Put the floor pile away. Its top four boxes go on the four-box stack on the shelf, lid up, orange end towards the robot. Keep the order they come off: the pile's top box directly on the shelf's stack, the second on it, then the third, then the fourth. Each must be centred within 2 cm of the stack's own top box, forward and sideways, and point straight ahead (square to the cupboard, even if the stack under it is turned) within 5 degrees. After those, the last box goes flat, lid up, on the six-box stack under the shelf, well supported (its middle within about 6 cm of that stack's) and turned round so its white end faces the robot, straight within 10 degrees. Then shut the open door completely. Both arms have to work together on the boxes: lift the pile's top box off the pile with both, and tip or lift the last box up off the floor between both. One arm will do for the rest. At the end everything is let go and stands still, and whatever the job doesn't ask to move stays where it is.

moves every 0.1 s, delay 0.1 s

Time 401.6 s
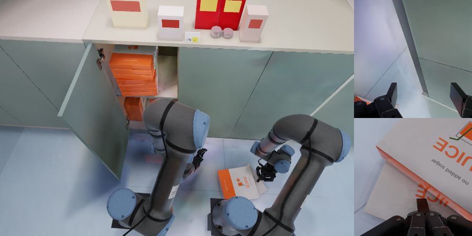C558 R637849337465586464428500570000 L545806367559554560527417549070

L514529463500508500500
L505513483500503500500
L501504495
hold
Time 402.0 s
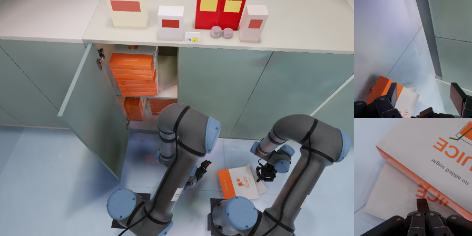C558 R637849337465586464428500570000 L550816355564554555531417546070

hold
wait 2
L504505498501502500500
L517516493504506499500
L534531483508511497500
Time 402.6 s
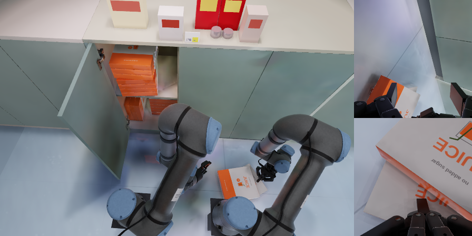C558 R637849337465586464428500570000 L551817354564554554531417545070

L547545470511515495500
L550554457512517494500
L546557447513518493500
L535554443512516493500
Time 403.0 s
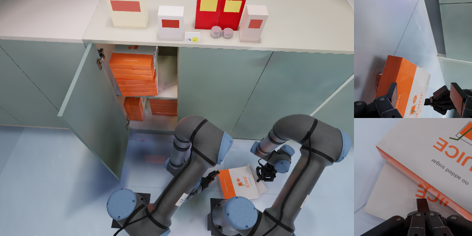C558 R637849337465586464428500570000 L567834342577542548532409528070

L524544447510514494500
L512528463506509496500
L505512483503504498500
L501503496
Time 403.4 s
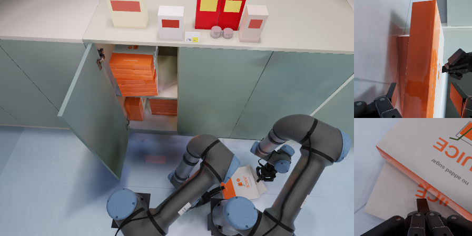C558 R637849337465586464428500570000 L575848325587531539528405513070

hold
hold
hold
R494503501 L505500503
R489505501 L511500505
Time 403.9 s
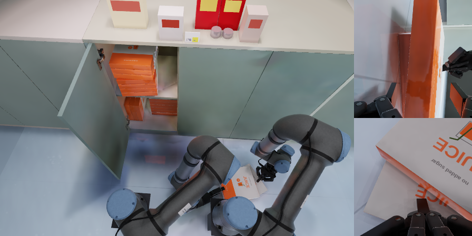C558 R637849338465586464428500570000 L575848325587531539528405512070

R489505500 L511500505
R493504498 L511498506
R496502498 L512498507
R496502498 L513498507
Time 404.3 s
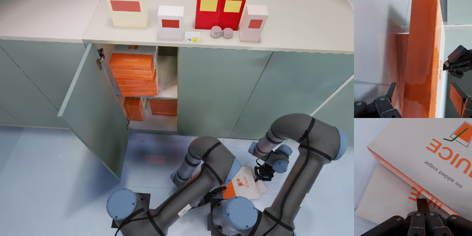C558 R634850338465587464428500569000 L579849326587531539528405512070

R497501497 L512495506502500495500
R498501498 L512491506504500491500
R498501498 L513489506506500487500
R498501498 L513491506505500490500
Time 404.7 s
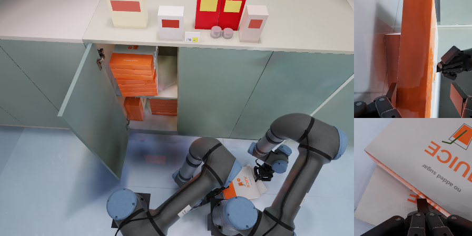C558 R634850338465587464428500569000 L583847328589523540521403510070

R498501498 L513493506504500492500
R498501498 L512494506503500494500
R499501499 L510495505503500495500
R503501499 L505497503
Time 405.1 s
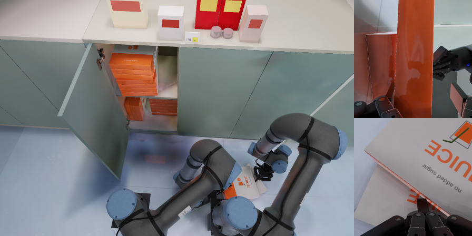C558 R633850338465587464428500570000 L588844330591512540511401505070

R507501500 L502498501
R509500501
R506500501 L500500500500500500460
R503500500 L500500500500500500460
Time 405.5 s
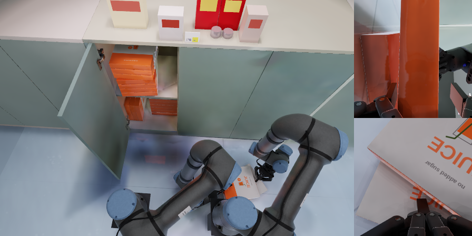C558 R635851338465586464428500570000 L589844331591510541510401504069

L500499500500500500460
L500499500500500500460
L500500500500500500460
L501499500500500500460
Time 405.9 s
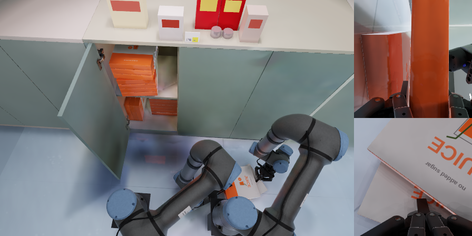C558 R635851338465586464428500570000 L588844331591510541510401504041

L501499500500500500460
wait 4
R504497501 L500494500501500498490
R508494502 L500488500502500496490
R512491503 L500483500503500494490
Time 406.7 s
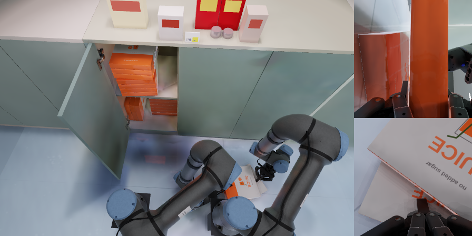C558 R636850338465586464428500570000 L589842331591509541508400503041

R513490503 L500483501503500494490
R513490503 L500483500503500494490
R508493502 L499491500501500496490
R503496502 L499497499
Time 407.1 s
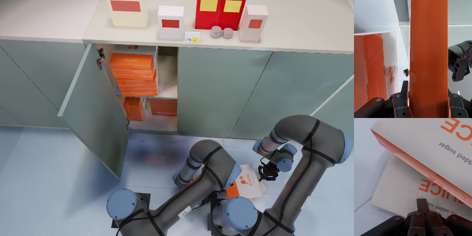C558 R641847339465586464428500570000 L589836331591501541501400500041

R500498501 L499501499
hold
hold
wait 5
L499497503500499501490
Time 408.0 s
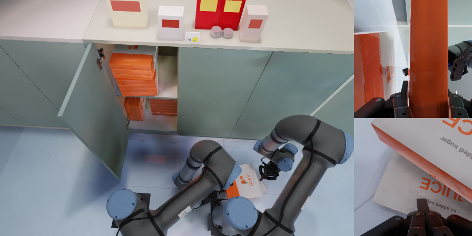C558 R641847339465586464428500570000 L589836331591500541500400500041

L495486509499496502490
L489470519497491503490
L480454527495485504490
L469443529494481505490
L455434526494479506490
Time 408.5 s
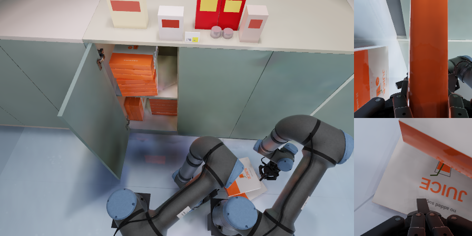C558 R641847339465586464428500570000 L583825338585506552504400505041

L441429521495477507490
L427428514495476508490
L415430506496475508490
L407434497497476508490
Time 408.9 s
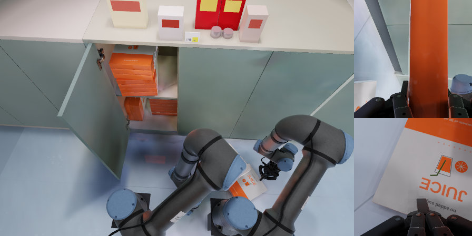C558 R641847339465586464428500570000 L560799345565518574511402514041

L404441490498477508490
L408449485498480508490
L419460483499483507490
L437470485500488505490
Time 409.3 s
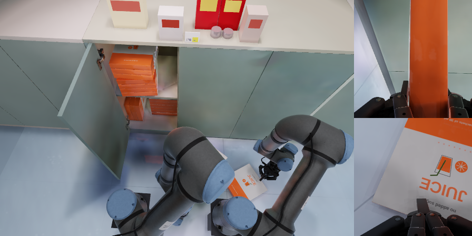C558 R641847339465586464428500570000 L526779343539526588517404521041

L460483490500492503490
L482492496500497501490
L496498499
hold
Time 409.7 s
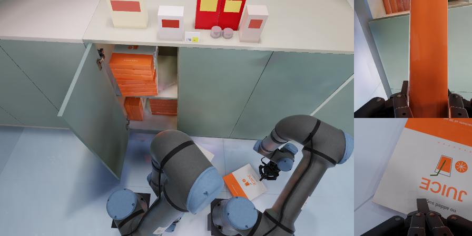C558 R641847339465586464428500570000 L512773340530527592518404522041

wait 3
L500497503501499500490
L500487512502497498490
L499471525505493494490
L496454538508490491490
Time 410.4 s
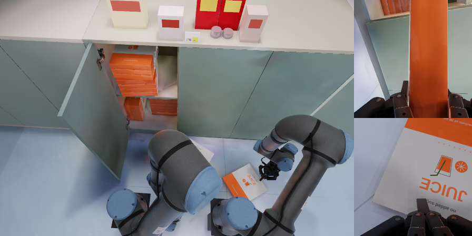C558 R641847339465586464428500570000 L512770342528525593516404521041

L489440546510487489490
L480428551512486488490
L471418552515484487490
L461411549517483487490
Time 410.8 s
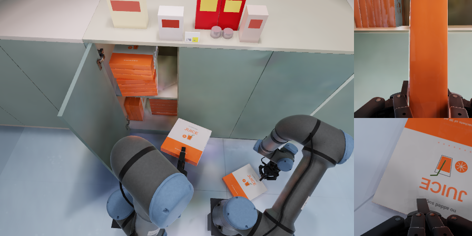C558 R641847339465586464428500570000 L508748359515510598500400510041

L452407541518482488490
L444406532519482490490
L441410520519483491490
L442416510518484493490
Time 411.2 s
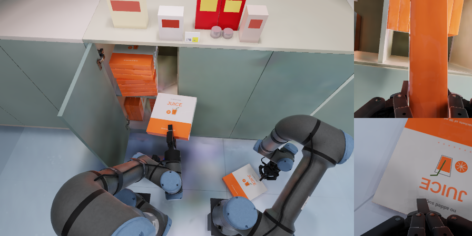C558 R641847339465586464428500570000 L490714374492487599485402485040

L447426500516486494490
L455439495514488496490
L466455493510491497490
L480472495506494499490
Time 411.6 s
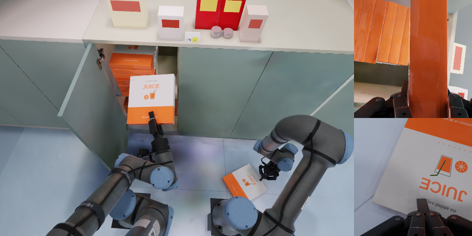C558 R641847339465586464428500570000 L471688375474469591482409464040

L491487497503497499490
L498496499
hold
hold
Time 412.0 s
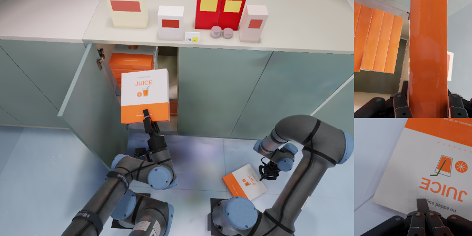C558 R641847339465586464428500570000 L468683374470466589482410460040

hold
hold
L500496508499501502490
L500489529496501505490
L497480557492501508490
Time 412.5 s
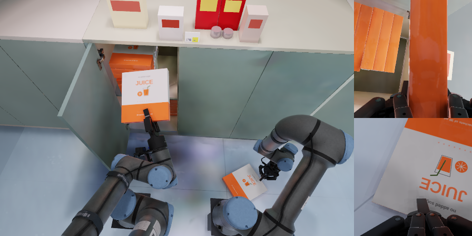C558 R641847339465586464428500570000 L468683376471466590483410461040

L491475583488501510490
L478475597485502510490
L464479601483502508490
L451484594483503506490
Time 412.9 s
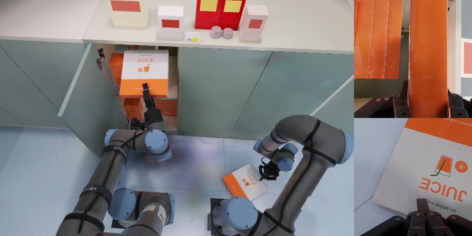C558 R641847339465586464428500570000 L466675401475475594493404472040

L447490579484503503490
L450495558488502501490
L466497535492501500490
L484500514496501500490
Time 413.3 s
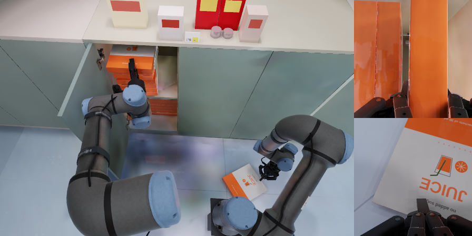C558 R641847339465586464428500570000 L447670434480493598498400493040

L496500503
hold
hold
hold
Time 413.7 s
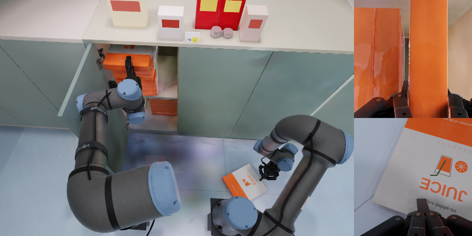C558 R641847339465586464428500570000 L445670436481496598498400495040

hold
R500501506500501500500 L500504500
R499502512 L501508500
R499502512500502500500 L501509500
R498503510 L501507500
R499502512 L500505500
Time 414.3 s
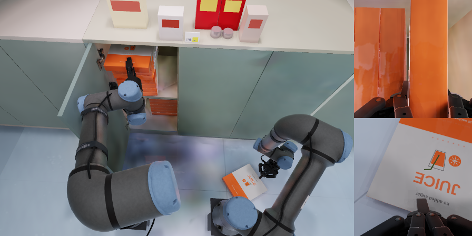C558 R641847343464587465429500571000 L445672436481496598498400495040

R499503510 L500505500
R498503511500501500500 L500503500500500500516
R498503511 L500502500500500500516
R498503516500502500500 L500501501500500500516
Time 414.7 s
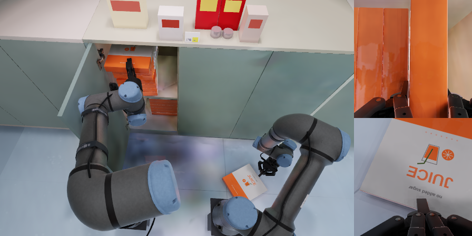C558 R641847346464587465430500571000 L445673436481496598498400495040

R498503515 L500502500499500500510
R498504515499502500500
R498503509
R499503509 L499499496
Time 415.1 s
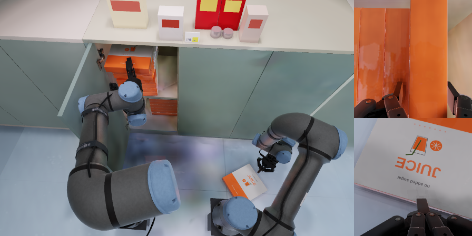C558 R641848353464587466431500573000 L445674436481496598498400496056

R498503511500501500500 L498498491
R498503515 L497499487
R498503515500502500500 L496500486
R498503513 L497501487
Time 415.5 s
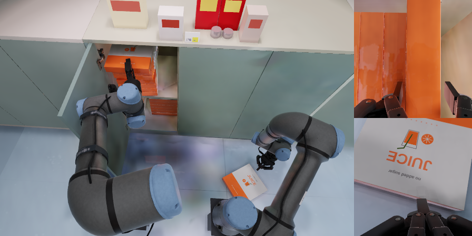C558 R641848358464587466432500574000 L444673433481496598498400496056

R498504513 L497501487
R498504514500501501500 L497501487
R498503515 L496500486
R498503515499502500500 L497500486
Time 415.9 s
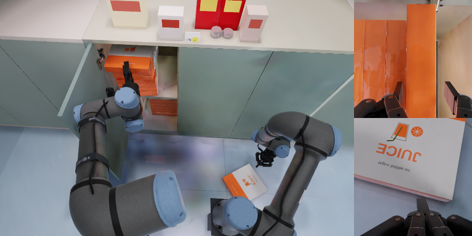C558 R640849363463587467433500575000 L443673429481496598498400496056

R498503514 L497501488
R498509508 L497501488
R497513501 L497501487
R497517497 L497495491
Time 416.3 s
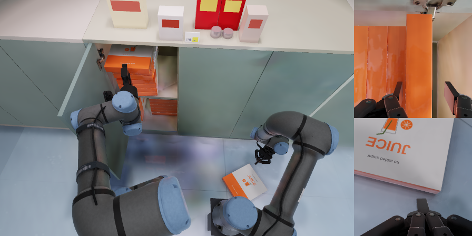C558 R640850368463587467434501575000 L442672424481496598498400496056

R497517497 L497491496
R496518498 L497487500
R496518498 L497486499
R497517498 L497487499
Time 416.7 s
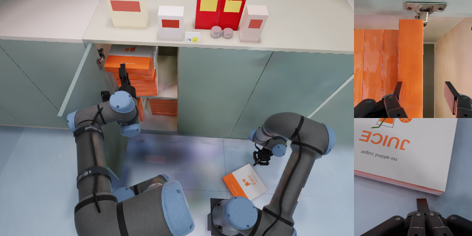C558 R639856367463587467434501575000 L440669423481496598498400496056

R492511496 L499492504
R487505496 L500497509
R483502495 L501500513
R484500497 L501500512
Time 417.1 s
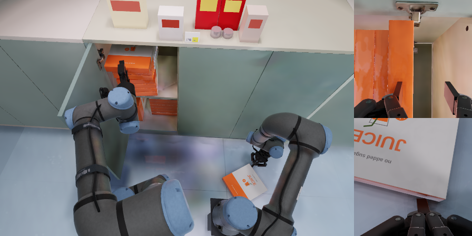C558 R636859366462586467434501575000 L440666425481496598498400496056

R484500497 L501500512
R488500498 L500500509
R488500498 L500500510
R487500498 L501500511
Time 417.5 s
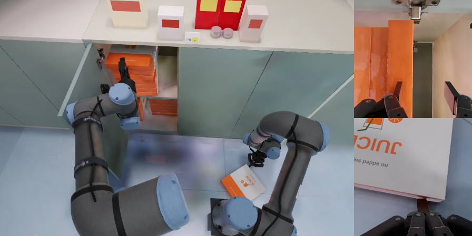C558 R631859365462586467434501575000 L440666429481496598498400496056

R483500497 L501500514
R484500498 L501500514
R489500498 L500500509
R490500498 L501500510
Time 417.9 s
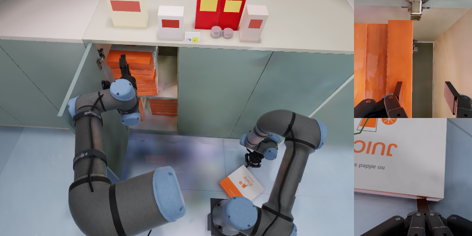C558 R625859365462586467434501575000 L441666433481496598498400496056

R488500497 L501500512
R489500498 L501500511
R489500498 L500501506
R489500498 L500501504
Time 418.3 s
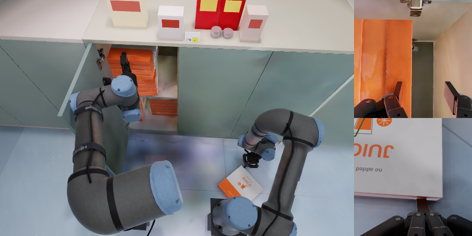C558 R621859364462586467434501575000 L441666437481496598498400496056

R490500498 L500501503
R498496499
R504492499
R505489499
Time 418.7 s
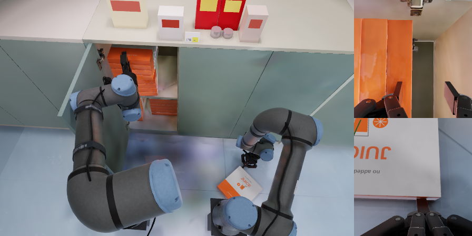C558 R619859364462586467434501575000 L441666437481496598498400496056

R505492499
R506491499 L500497497500500500460
R507489499 L500494493500500500460
R508486499 L500492491500500500460
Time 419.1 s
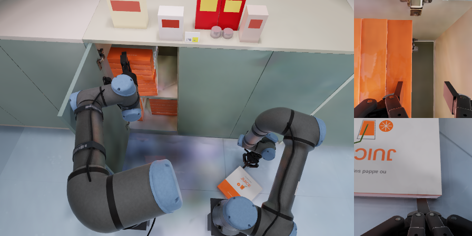C558 R621855363462586467434501575000 L441665437481496598498400496046

R508486499 L500492491500500500462
R509485499 L499492491500500500478
R508488499 L499493492500500500487
R504493499 L500497496
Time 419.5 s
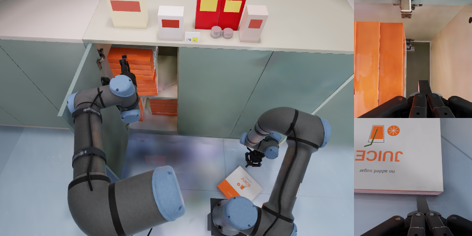C558 R623850363462586467434501575000 L441662434481496598498400496000

R502498499
hold
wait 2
R503500497500503500500
R509501490498511500500
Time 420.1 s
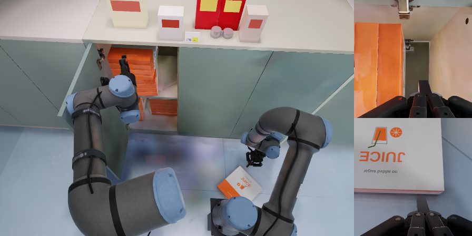C558 R624849363462586467435501576000 L441661433481496598498400496000

R516502479496522500500
R522502468493532500500
R525503458490539501500
R527503452488545502500
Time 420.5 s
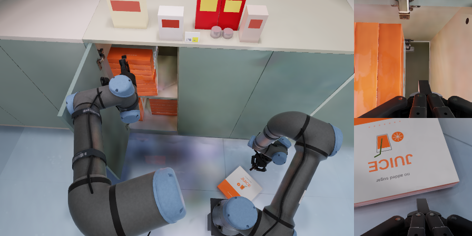C558 R630849355454585474459505591000 L441662433481496598498400496000

R526503448487548503500
R524502448486548504500
R520502450486546505500
R516501454487542506500
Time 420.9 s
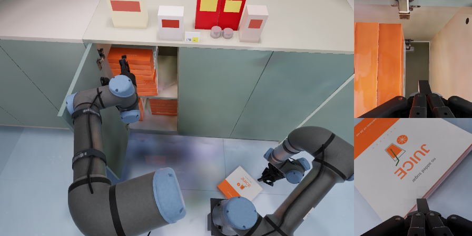C558 R639849336440580493517521596000 L441662433481496598498400496000

R512501460488537506500
R508500469491528505500
R504501480494518504500
R500501491498507502500
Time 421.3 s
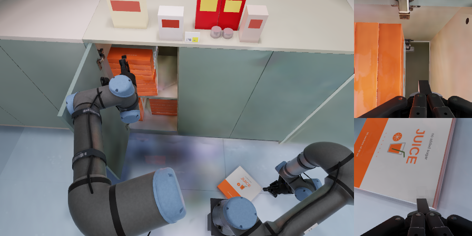C558 R644849323435576511554535577000 L441662433481496598498400496000

R499502497
R498501499
R498501499
R498502499
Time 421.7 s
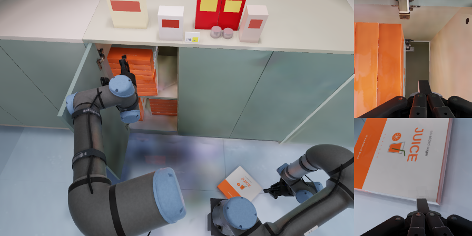C558 R644849322435575512556536574000 L441662433481496598498400496000

R498502499
R499501500
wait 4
R500502499498503500500
R500507496494509501500
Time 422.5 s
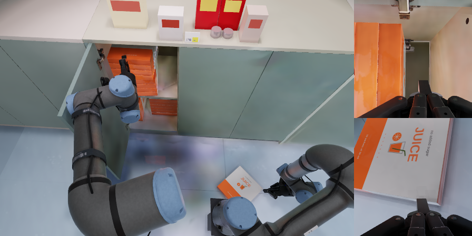C558 R644849322435575512556537574000 L441662433481496598498400496000

R500512491489517502500
R500517488485522503500
R500517488484524504500
R500516489486521504500
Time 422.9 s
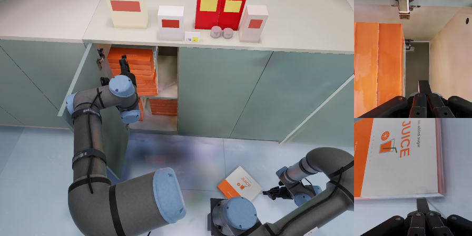C558 R643854319435575515568548555000 L441662433481496598498400496000

R500511492491515503500
R500505496496507501500
hold
hold
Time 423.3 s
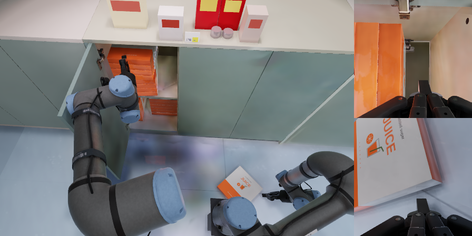C558 R643857317436574518574555537000 L441662433481496598498400496000

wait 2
L515528503495503499500
L557598504481512498500
L553590503483511498500
L590642484472520499500
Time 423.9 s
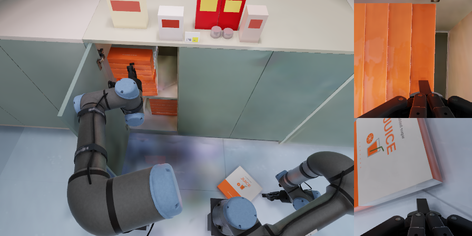C558 R643857316436574518574555537000 L452680434488509599497400508000

L558590484482513500500
L607662445467524501500
L561590460481514501500
L598646411468525502500
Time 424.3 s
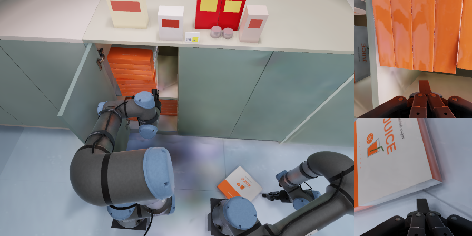C558 R643857316436574518575555537000 L480725422509539592503408538000

L550574446483514502500
L568606405474521503500
L540564429483514503500
L533553439485511502500
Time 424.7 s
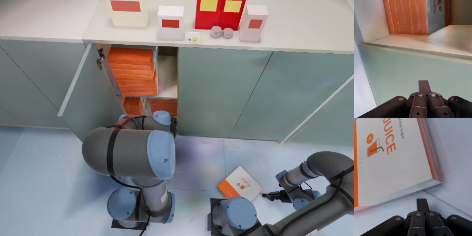C558 R643857316436574518575555537000 L503761394527564572518423561000

L507511486497503501500
hold
hold
hold
